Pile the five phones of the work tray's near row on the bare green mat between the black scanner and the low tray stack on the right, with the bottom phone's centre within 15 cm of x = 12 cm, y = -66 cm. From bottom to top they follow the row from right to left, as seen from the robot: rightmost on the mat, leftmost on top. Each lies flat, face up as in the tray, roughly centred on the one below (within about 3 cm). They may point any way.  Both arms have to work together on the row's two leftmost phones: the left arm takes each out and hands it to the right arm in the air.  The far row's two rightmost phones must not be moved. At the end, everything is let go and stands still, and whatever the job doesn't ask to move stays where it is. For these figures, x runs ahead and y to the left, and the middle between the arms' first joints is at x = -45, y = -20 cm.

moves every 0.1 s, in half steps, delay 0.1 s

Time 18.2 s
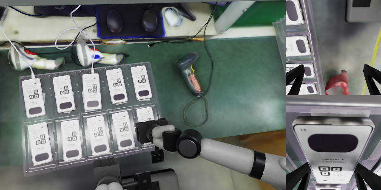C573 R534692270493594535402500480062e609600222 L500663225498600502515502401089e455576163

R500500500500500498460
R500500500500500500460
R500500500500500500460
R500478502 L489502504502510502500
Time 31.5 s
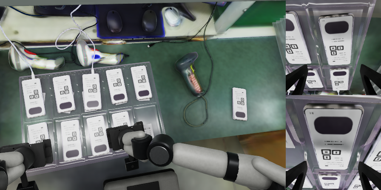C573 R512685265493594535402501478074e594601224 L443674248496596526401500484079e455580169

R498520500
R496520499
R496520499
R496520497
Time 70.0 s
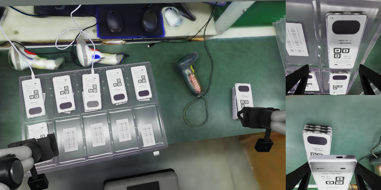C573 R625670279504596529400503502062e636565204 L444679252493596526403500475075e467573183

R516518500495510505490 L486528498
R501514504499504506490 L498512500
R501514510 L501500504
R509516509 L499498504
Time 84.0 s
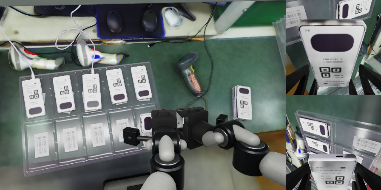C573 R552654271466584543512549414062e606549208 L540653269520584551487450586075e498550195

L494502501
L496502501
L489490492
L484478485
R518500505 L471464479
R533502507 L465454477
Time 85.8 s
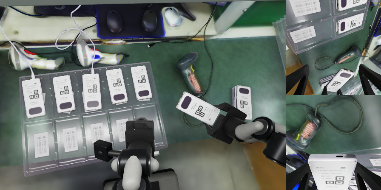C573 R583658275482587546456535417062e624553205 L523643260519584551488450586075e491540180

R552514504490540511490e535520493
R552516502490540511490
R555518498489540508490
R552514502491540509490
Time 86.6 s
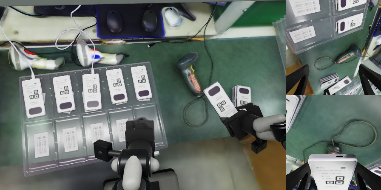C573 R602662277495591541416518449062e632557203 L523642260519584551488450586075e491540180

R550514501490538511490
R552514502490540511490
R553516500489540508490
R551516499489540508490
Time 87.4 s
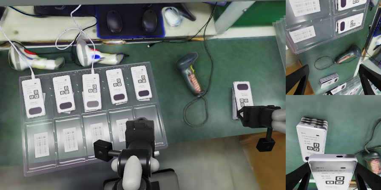C573 R622666279502595530400503497062e636562203 L523642260519584551488450586075e491540180

R536532503495518505490
R516522498495510503490
R510520499497504504490
R505520505
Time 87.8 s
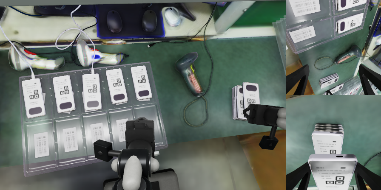C573 R630670280504596527400502508062e636566205 L523642260519584551488450586075e491540180

R507522505497502504490
R508520501
R504516501
R502516500
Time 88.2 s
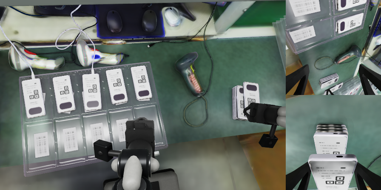C573 R632672281504596526400501510062e636569206 L523642260519584551488450586075e491540180

R504516501500502502490
R504516501
R504514503
R500510502
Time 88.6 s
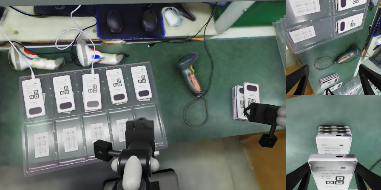C573 R634674282504597526401501511062e636570207 L523642260519584551488450586075e491540180

R496506501
R494506499
R494506499
R494506499
R494506499
R496504499
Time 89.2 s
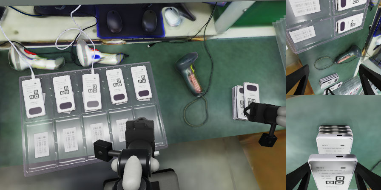C573 R634675282504597526401501511062e636571207 L523642260519584551488450586075e491540180

hold
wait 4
R500514498
R500528498
R499540496
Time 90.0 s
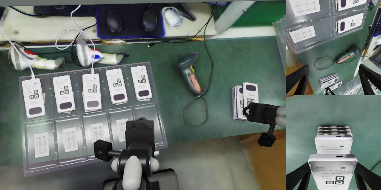C573 R633677282503596526401500510062e636572208 L523642260519584551488450586075e491540180

R501540496
R502524500
R502510500
R504500503500500498515
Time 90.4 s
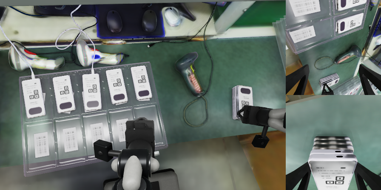C573 R633683281503597526401500510062e635575209 L523642260519584551488450586075e491540180

R504498503500500498515
R504498503500500500514
R506498501
R504500499
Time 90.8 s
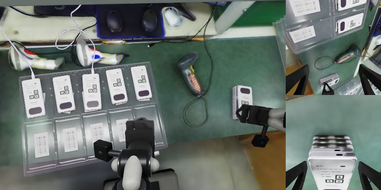C573 R633683282502596526401500510075e635575209 L523642260519584551488450586075e491540180

R503502496
R503502496
R502484498
R502466498
R505442495
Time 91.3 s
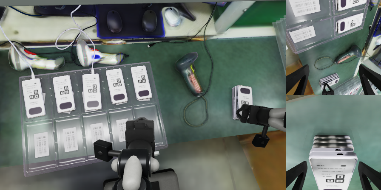C573 R633682281502597526400500510075e635574209 L523642260519584551488450586075e491540180

R511422494
R519428481
R524440473
R525452465
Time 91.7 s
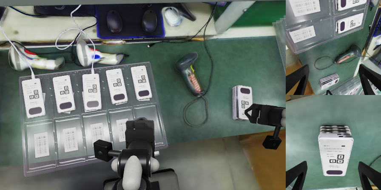C573 R634670279502596526400500509075e638567204 L523642260519584551488450586075e491540180

R525452465
R515466480
R507482493
R500496498
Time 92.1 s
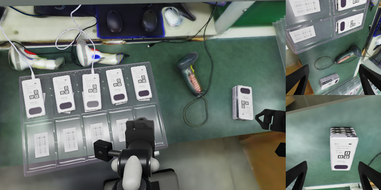C573 R639664274503596526401500510075e641562198 L523642260519584551488450586075e491540180

R496498497
R498498498
hold
hold
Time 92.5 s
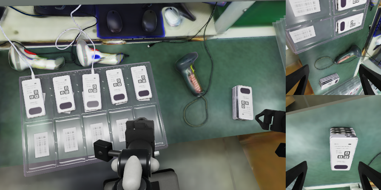C573 R638664274502597526401500510075e641561198 L523642260519584551488450586075e491540180

hold
hold
hold
hold
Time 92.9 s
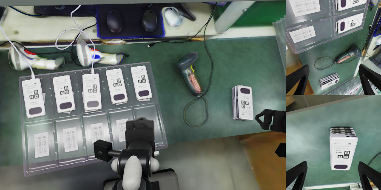C573 R638664274502597526401500510075e641561198 L523642260519584551488450586075e491540180

hold
hold
hold
hold
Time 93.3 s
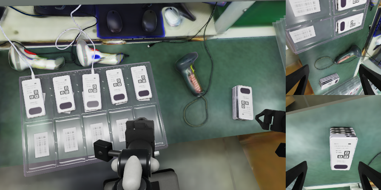C573 R638664274502597526401500510075e641561198 L523642260519584551488450586075e491540180

hold
hold
hold
hold
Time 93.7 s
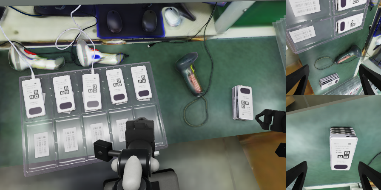C573 R638664274502597526401500510075e641561198 L523642260519584551488450586075e491540180

done
